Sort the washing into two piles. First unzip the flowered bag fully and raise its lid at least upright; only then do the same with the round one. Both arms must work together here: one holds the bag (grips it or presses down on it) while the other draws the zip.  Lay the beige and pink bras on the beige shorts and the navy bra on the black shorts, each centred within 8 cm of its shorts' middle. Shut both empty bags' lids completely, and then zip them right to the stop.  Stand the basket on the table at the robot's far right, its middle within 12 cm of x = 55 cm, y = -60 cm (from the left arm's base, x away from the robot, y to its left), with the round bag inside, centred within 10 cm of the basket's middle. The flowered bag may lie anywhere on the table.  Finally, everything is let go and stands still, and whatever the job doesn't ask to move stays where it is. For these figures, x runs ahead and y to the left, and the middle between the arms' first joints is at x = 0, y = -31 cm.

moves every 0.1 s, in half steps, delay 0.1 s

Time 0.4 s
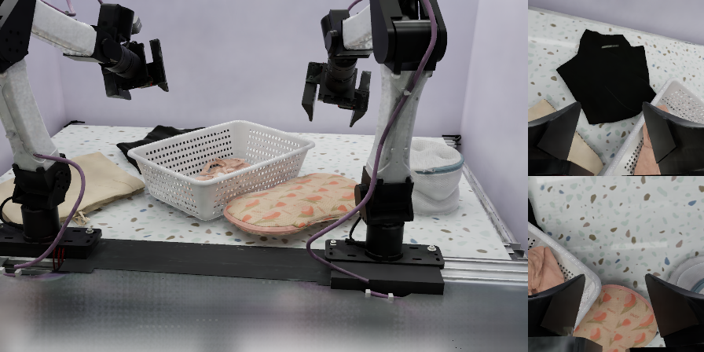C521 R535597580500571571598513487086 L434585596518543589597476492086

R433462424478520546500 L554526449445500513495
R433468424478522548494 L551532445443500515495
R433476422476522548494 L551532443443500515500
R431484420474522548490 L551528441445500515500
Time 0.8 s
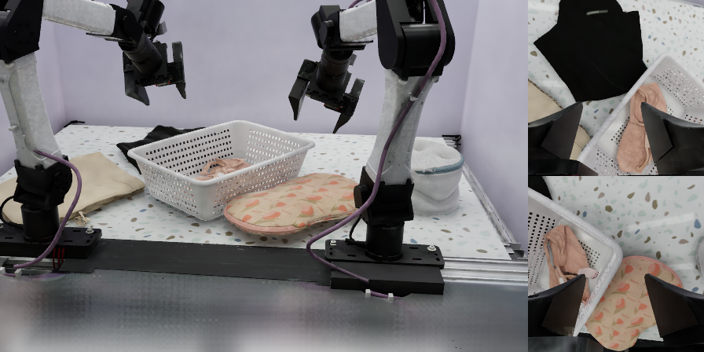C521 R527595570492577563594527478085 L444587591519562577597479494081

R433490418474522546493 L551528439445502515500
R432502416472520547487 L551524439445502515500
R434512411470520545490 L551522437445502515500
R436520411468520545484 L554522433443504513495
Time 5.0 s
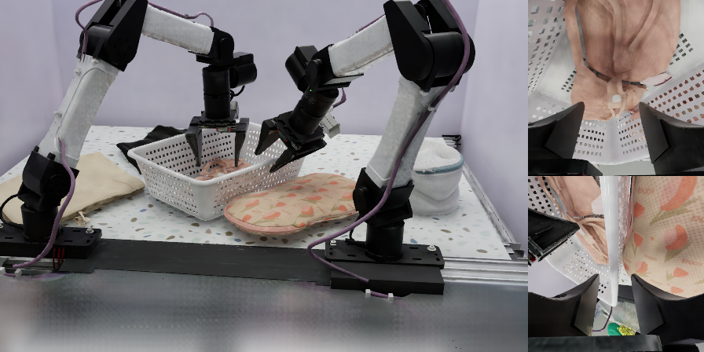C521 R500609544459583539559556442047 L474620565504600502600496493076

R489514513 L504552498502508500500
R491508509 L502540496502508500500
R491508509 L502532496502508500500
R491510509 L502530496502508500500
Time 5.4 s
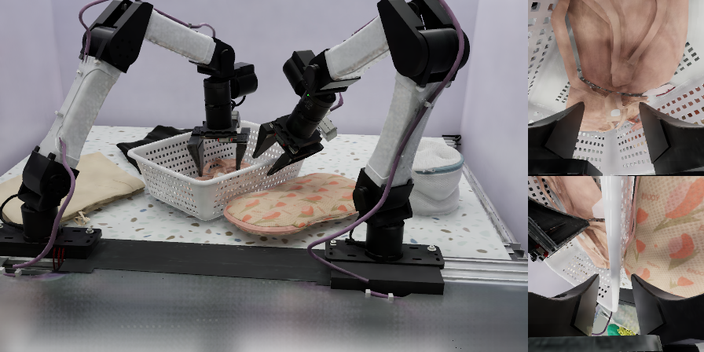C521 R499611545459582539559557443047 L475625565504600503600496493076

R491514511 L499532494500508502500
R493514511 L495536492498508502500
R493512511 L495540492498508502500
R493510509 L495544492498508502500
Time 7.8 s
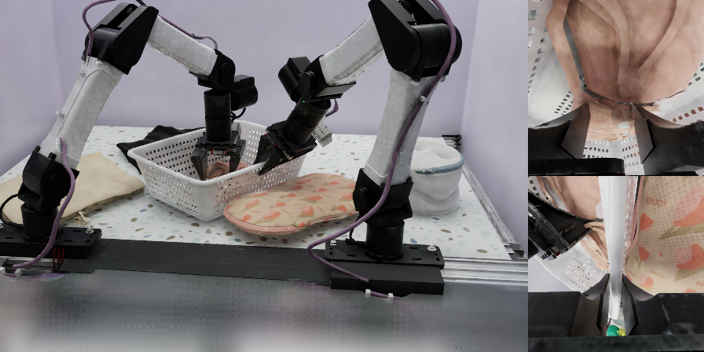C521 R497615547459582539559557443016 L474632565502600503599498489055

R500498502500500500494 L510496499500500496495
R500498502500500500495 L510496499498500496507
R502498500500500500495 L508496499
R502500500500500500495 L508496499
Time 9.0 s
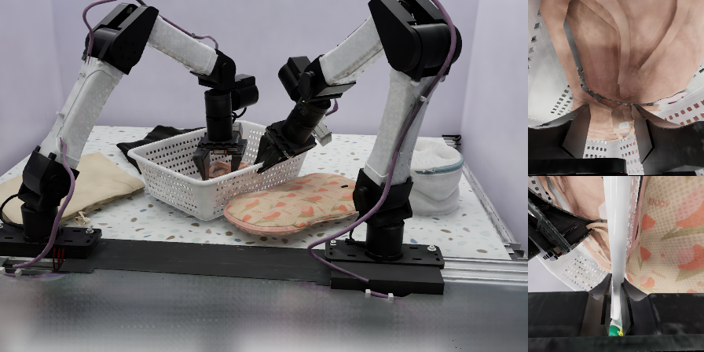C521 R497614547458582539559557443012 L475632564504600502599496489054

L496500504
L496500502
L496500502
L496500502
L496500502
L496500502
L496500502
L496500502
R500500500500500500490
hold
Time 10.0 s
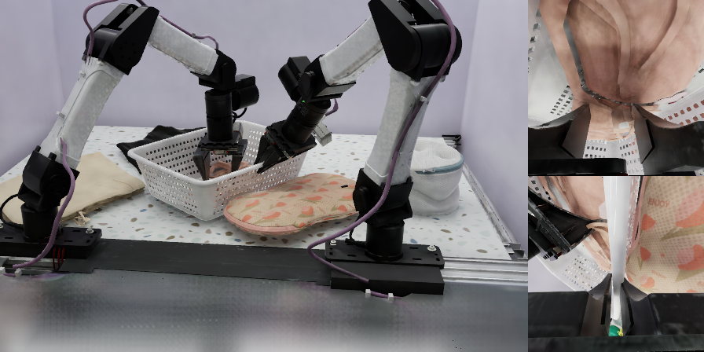C521 R497614547458582539559557443012 L475632564504600502599496489054

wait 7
L498470502
L500440500
L500422500
L498398498
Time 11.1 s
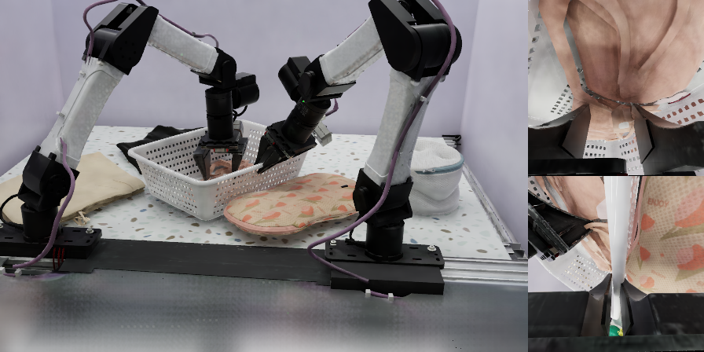C521 R497614547458582539559557443011 L476629565505600503599495489054

L489388491
L485388485
L477382484
L468378483498502504500
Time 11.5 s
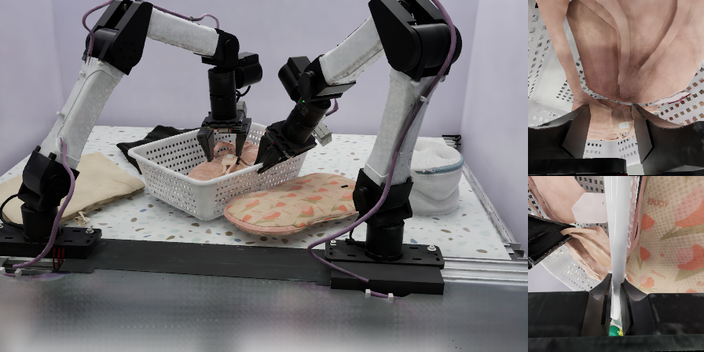C521 R497614547458582539559557443011 L478619567506600504599495489054

L462380481
L438396483498508502500
L412414486498512502500
L391426491498516502500
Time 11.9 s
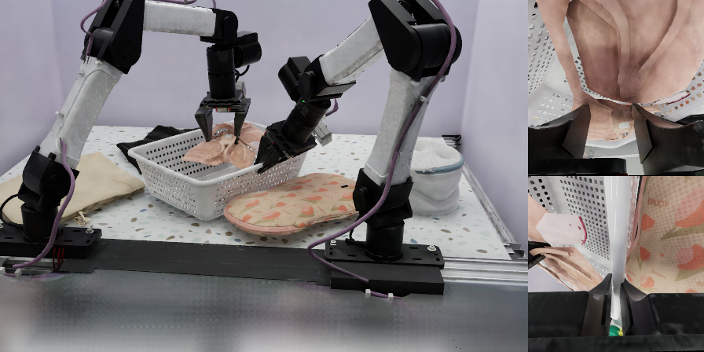C521 R497614547458582539559557443011 L476607567506600504599495488054

L379446492496518502500
L381462488496522504500
L386476486494524505500
L418480483496522502500
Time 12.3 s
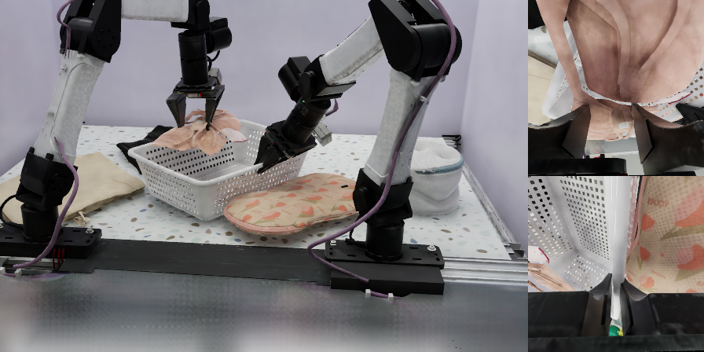C521 R497614547458582539559557443011 L462602570505600504599495485054

L421478489498522500500
L419478491500524498500
L405480492500524498500
L421478493500520496500
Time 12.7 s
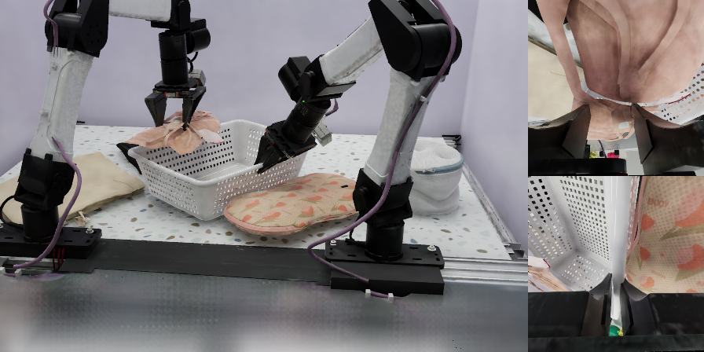C521 R497614547458582539559557443011 L448602570504600501597497478054

R500480500 L421482493502520496500
R500462500 L423486489502522496500
R500446500 L410492486500524498500
R498446502 L429488486500520498500
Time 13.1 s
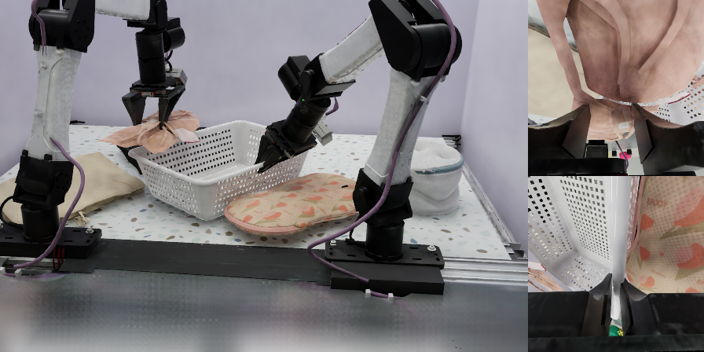C521 R497614547460583538560555442011 L436602571504600501596496472054

R496434504 L427492488502520498500
R494424505506500505490 L425498486500524496500
R493412507508500505490 L412504482500524496500
R493420507509500507490 L428498484500520496500
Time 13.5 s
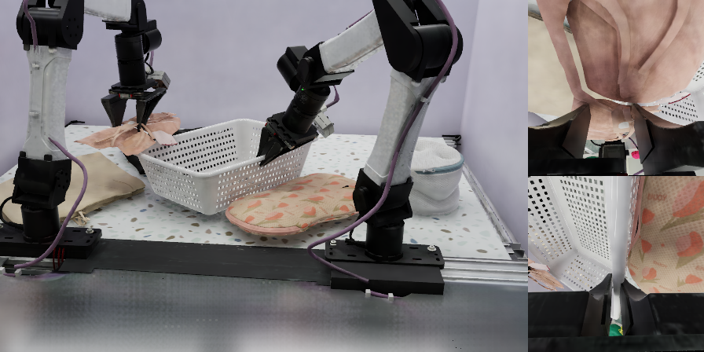C521 R498610546462585536561552440011 L426603572505600501595496468054

R495418510509500509490 L428500484502520498500
R491410515511502513490 L428506484502524500500
R492398519511502513490 L416516479500524500500
R486402521514502517490 L428512482500520502500
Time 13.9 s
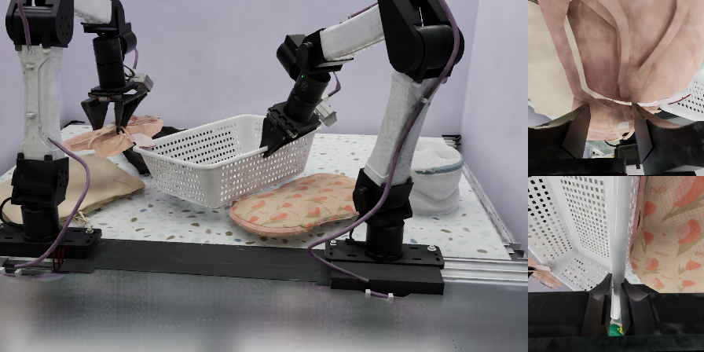C521 R500605545467588534563547439011 L413605571508600500592493462054

R498408542518510519490 L424514485500520502500
R514428551516518517490 L428514484502522502500
R531448554509526513490 L418518479502524500500
R524456544509520511490 L432510480502520500500
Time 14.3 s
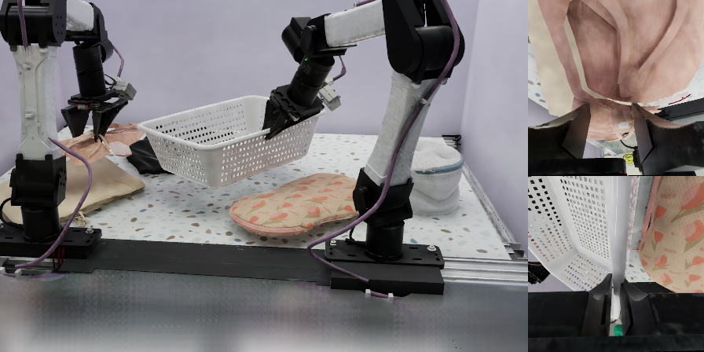C521 R502597550466586539558552437011 L401610570507600499590494457054

R524460550509522511490 L432510482502520500500
R527464558509524509490 L432512484504522500500
R538466569509528509490 L422520479502524500500
R527468558509524507490 L440512479500518500500
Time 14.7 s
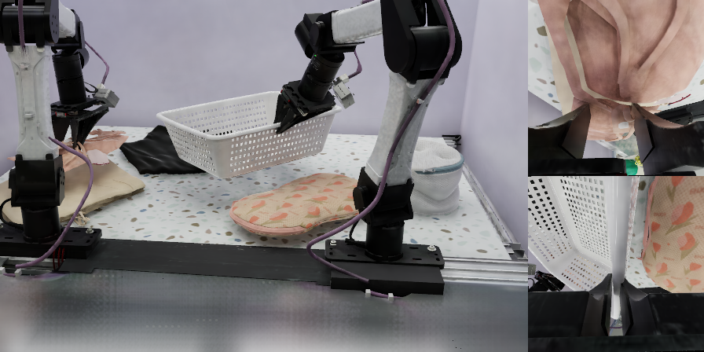C521 R508596556470585542550552431011 L390614569507600500588494453054

R532468563511524507490 L456520484500518498500
R534468569513528507490 L473534486500518498500
R536466573513528507490 L478542482498516498500
R547468584515532507490 L484552481496512498500
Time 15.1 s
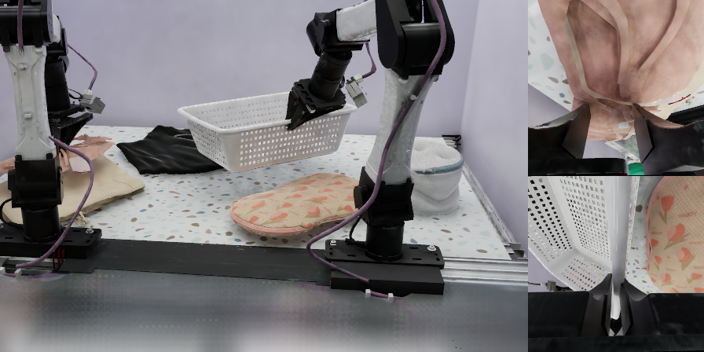C521 R515596563476586544541551424011 L382618569506600501585495448054

R550466590517532507490 L493554487496508498500
R544464587517530507490 L499550490496506498500
R548464588519530506490 L501534490496506498500
R552464590519530506490 L501516490498504498500
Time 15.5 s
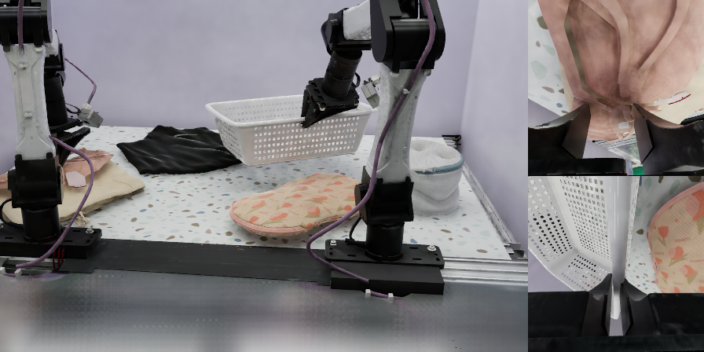C521 R524597571484587546529549418011 L381625568507600501584495446054

R549466584519528506490 L501504488
R556468587520526504490 L503502484496504496518
R558470587520526502490 L504502480494504497518
R553470582520522502490 L504500478494504497514
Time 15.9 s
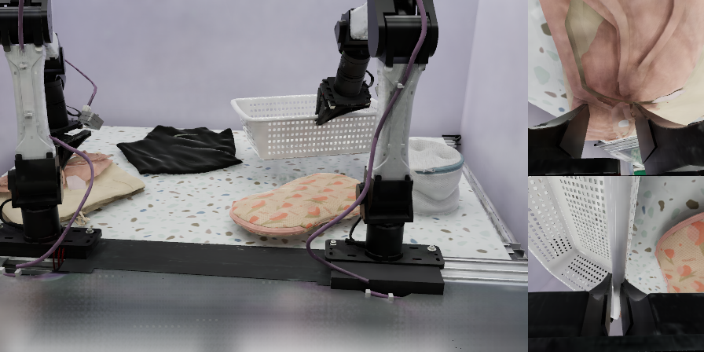C521 R532599579490587548517549415011 L380627569506600502584496446064

R560470585520524502490 L504500480494504497500
R564472585520522502490 L505498484494502497500
R559470581520520502490 L505496488
R565474583520520502490 L505476490
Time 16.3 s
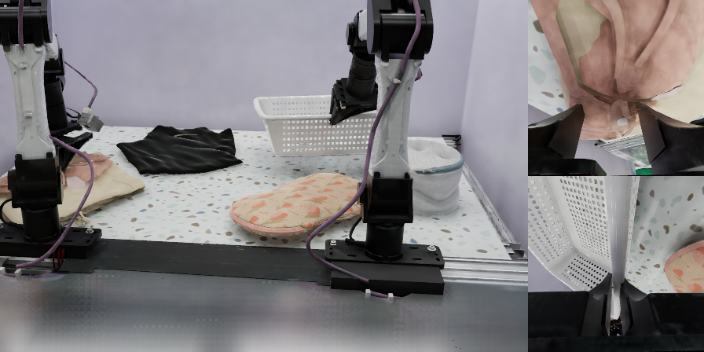C521 R542601587495587549508549413011 L380627568507600500583495445072

R567474582520520500490 L503458494
R561472577520518500490 L504448498
R565474581520520500490 L501432510
R567474580520520500490 L498422518508500501500
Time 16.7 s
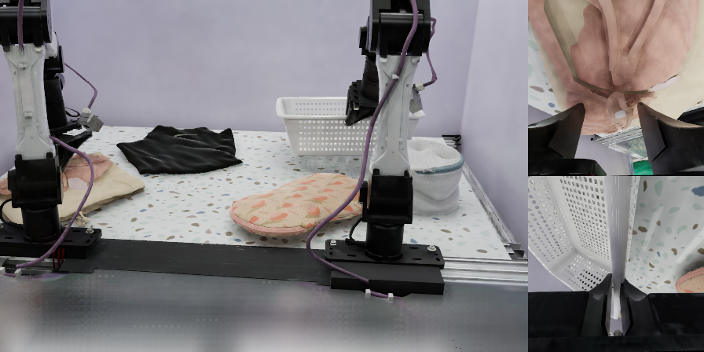C521 R551603594500587549501549413011 L381625564508600496583491445072

R563472577520518500490 L498426518508500501500
R556486571520516498490 L497422516508500501500
R546494562520514498490 L499422512
R533492553520510498490 L499430512
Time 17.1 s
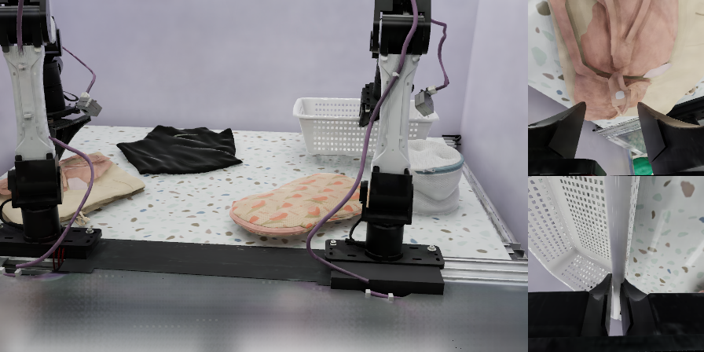C521 R560607601504587549492549413011 L381616566508600497583492445072

R522496548520508498490 L499448510
R518492541520506498490 L499468510
R513498533518504498490 L499478510
R510498527516504499490 L499480514506500501500
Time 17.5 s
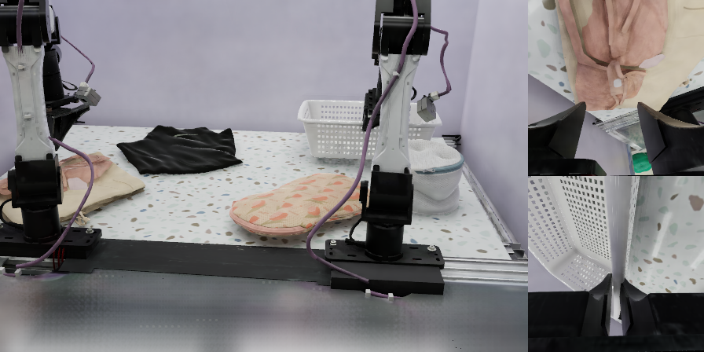C521 R563610605506586551491551414011 L381610565508600496583491445072

R510502521514504499490 L498482518508500501500
R510504519512504499490 L498482520508500503500
R510506517512504499490 L498484520508500503500
R507510515510504499490 L499488512506500501500
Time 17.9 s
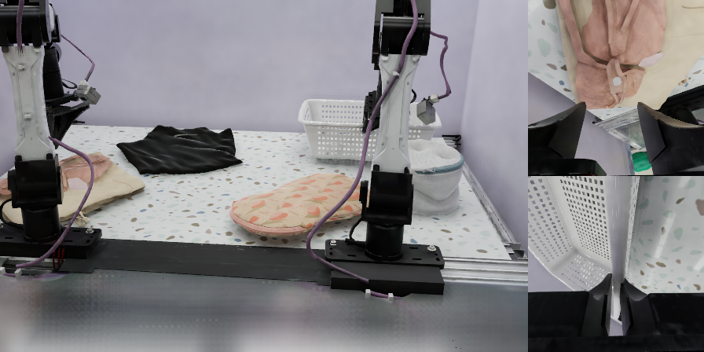C521 R563612606506585553490553416011 L381609566508600497583492445072

R507512511508504499490 L499494506
R507512509508502499490
R507510507506502499490
R506508505
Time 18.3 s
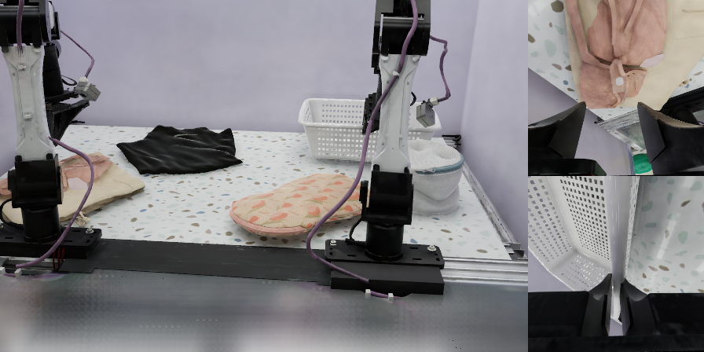C521 R563613607506583555490555417011 L380608567508600499583493445072

R506506503504502500536
R506504501502502498536
R506504501502502498532
R505510494
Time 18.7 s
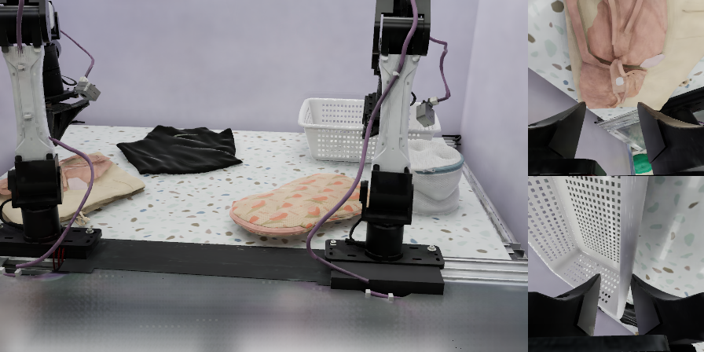C521 R563613609506582557490557419044 L380608567508600499583493445072

R503512490
R503512488
R501508492
R499504494
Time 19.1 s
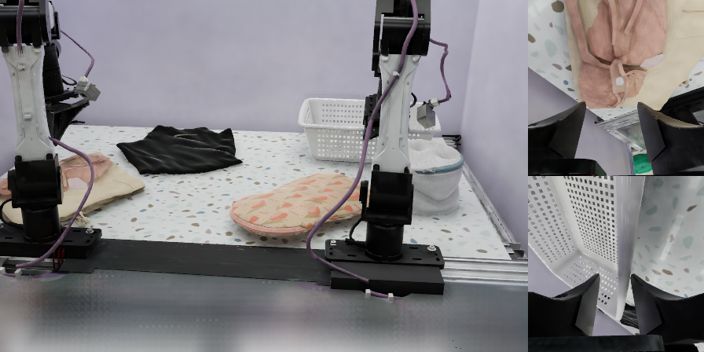C521 R564614608507582557490557419046 L380608567508600499583493445072

R500502496
R500502496
R500502496
R498502496
R498502496
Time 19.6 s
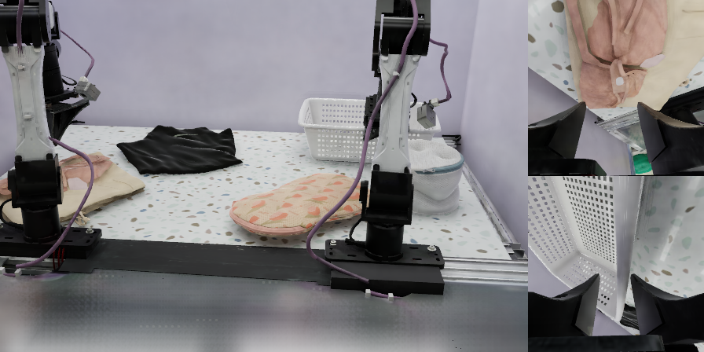C521 R564614608507582557490557419046 L380608567508600499583493445072

hold
hold
hold
hold
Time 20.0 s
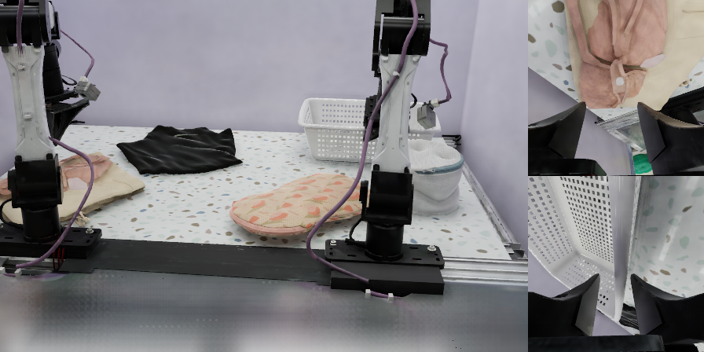C521 R564614608507583556490556418046 L380608567508600499583493445072

hold
R499472494 L520496494502514502495
R499444488 L537494489504530504495
R496416478502496500500 L553492483504544504494
R494384476506492497500 L562498475500554504494
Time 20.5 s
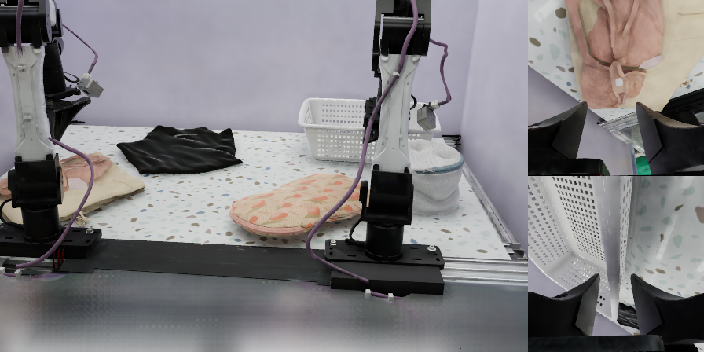C521 R564615605507585553489553416046 L383606568507600503580496440067

R487382469509476491505 L560506469497556506495
R478400456509460487505 L555512465495556506494
R471436440505448484508 L553512463495556508494
R466460433500442482505 L549510466497556510494
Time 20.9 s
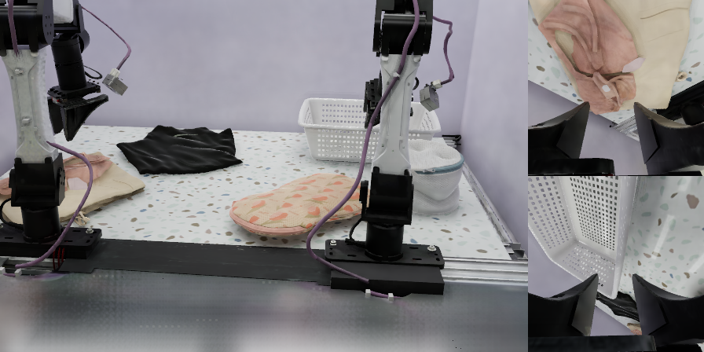C521 R563603602506584554496555416050 L392604566507600505564499423062

R463476425496440482507 L547510468497558510494
R461480423496438482500 L547512468497558510494
R461478425496438482507 L546514470497556512494
R459476425498436482500 L546516470497556512494
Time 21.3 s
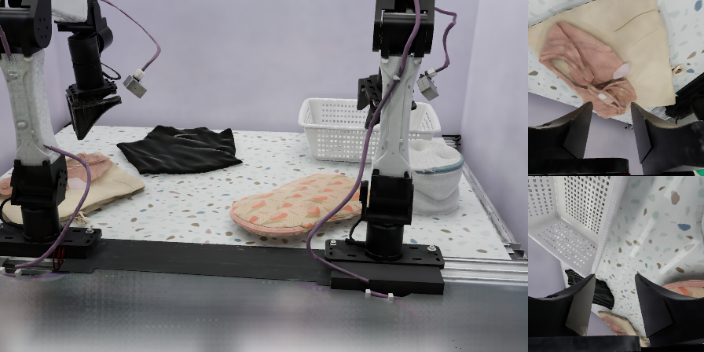C521 R559599591499585553524551418058 L403602563506600507537504407052

R457474425498436482507 L546518470497556512494
R457476423498436482500 L546518472497556512494
R457478421498434482506 L546520474499556512494
R453480422498434482500 L546522474499556514494
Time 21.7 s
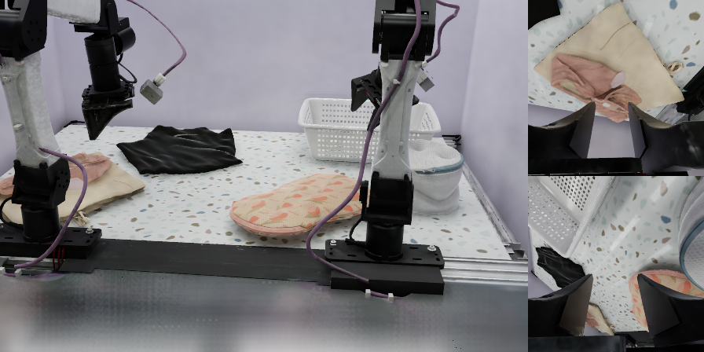C521 R555597581494586550548546426066 L413601560506599508511507401044

R453482420497434484506 L544524474501556514494
R453484420497434484500 L544524476501554514494
R455486420497434484506 L542524478501554514494
R457490419497434484500 L542526480501554514494
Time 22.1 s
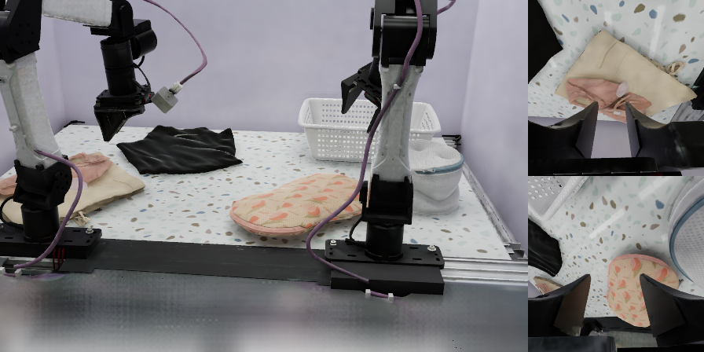C521 R550595571489588545571539441072 L422601557506599509483510402036

R461492419497434484506 L542528478501556514494
R463494419497436484500 L542530478503556516494
R467498417495436484500 L544530478503556516494
R467500417495436484500 L544528480505556514494
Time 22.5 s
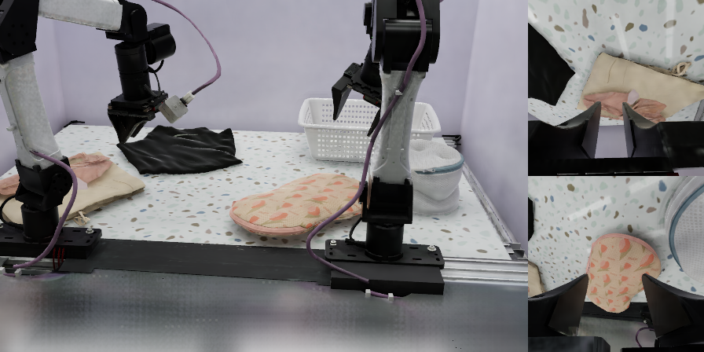C521 R545594560485591539587531463077 L431602554507599511458512410028

R473504416495436484500 L545530482505554514494
R475506416495436484500 L543532482505554516494
R479510416496438482500 L545532482505556516494
R483512417496438482500 L545534484503556516494
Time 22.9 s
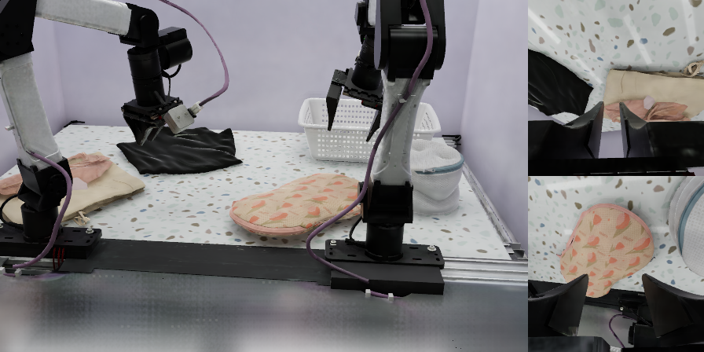C521 R541595548482593532597523488078 L440602552508599513436515425021

R487514417496438482505 L525534490501540516494
R491518418494440482505 L507536493499526516494
R491520418494440480500 L494532499499514514494
R493524416494440480500 L488530497497508514495
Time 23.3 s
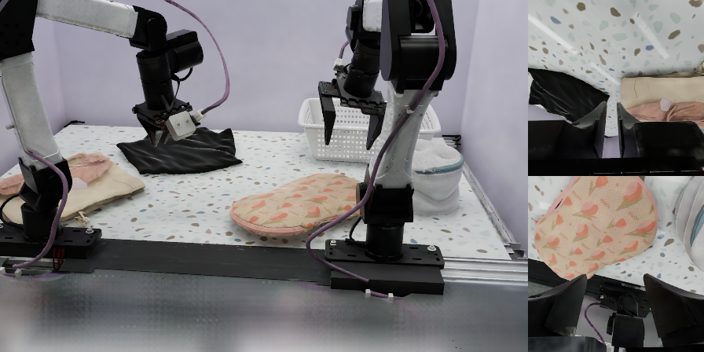C521 R539598537482595525598515515082 L446603550510599514423516438013

R493524418494440480500 L488532495497506514495
R497524418494440482500 L487532493497506514495
R497524422494444482500 L487528493497504512495
R498524430495450484500 L492518497499502508500
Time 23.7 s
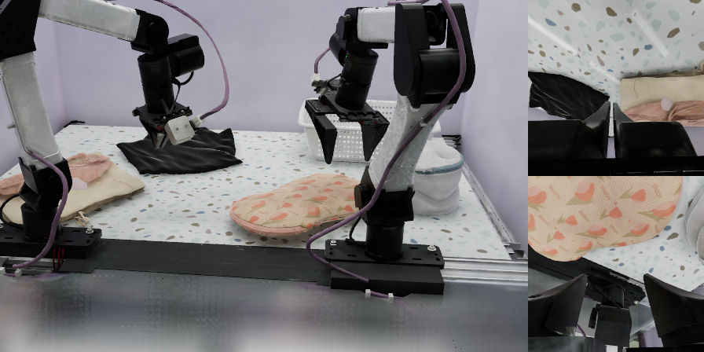C521 R537601525484597518591507542082 L446605550507599513421513440002

R499520442495458486500 L496504500
R503524462495472490500
R504528476495482492500
R503530484496488496500
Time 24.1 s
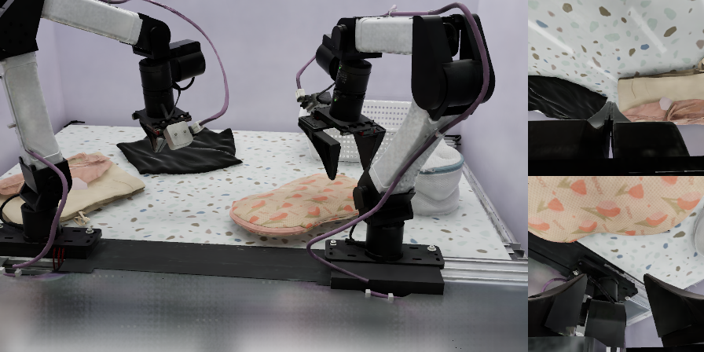C521 R537605516487598514581502558082 L445607550504599513420511441000

R499526492498490498500
R494520499502492500500
R492518503504492502500
R492518503504492502500
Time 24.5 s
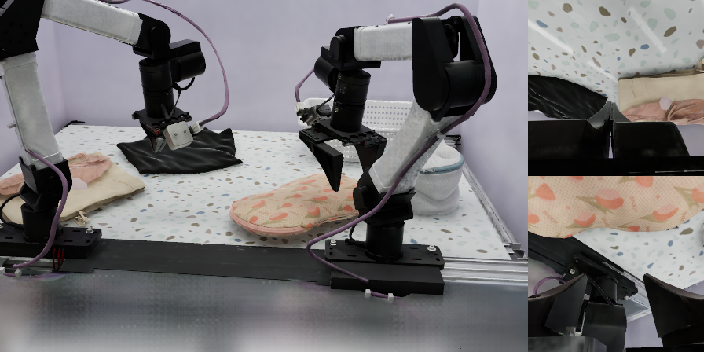C521 R538609514490599511580502560082 L445607550504599513420511441000

R492520501504492502500
R492514503504494502500
R492508503504494504500
R492502505504496504500
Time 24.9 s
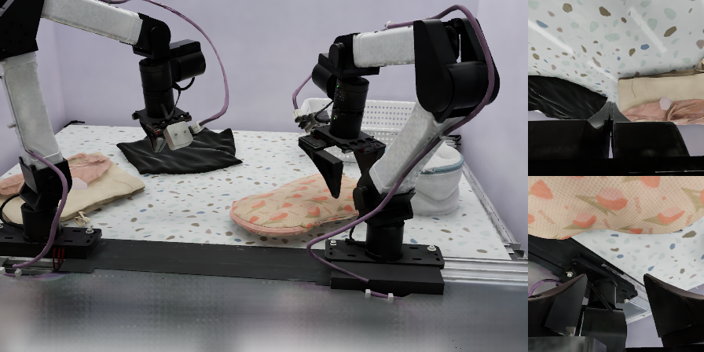C521 R538612513490599511579501562082 L445607550504599513420511441000

R492500505502496504500
R494502503
R494502503
R494502503
